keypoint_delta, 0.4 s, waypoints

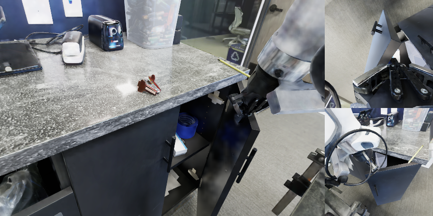R 233 280 393, -4 96 28, -98 2 -20, 0. Camera 612, 5 56 83, 100 -9 0

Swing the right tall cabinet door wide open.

R562501506517496509507495518
